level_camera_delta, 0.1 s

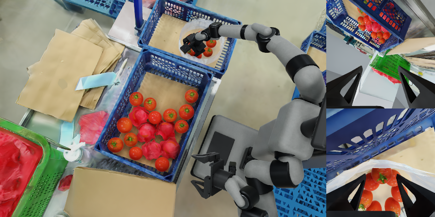R 150 1350 682, -29 94 -15, -64 -7 76, 77. L 104 897 21, -72 63 30, -1 43 -90, 89. Camera 1448, 0 97 25, 100 0 0

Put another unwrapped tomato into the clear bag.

R507442508501502501501
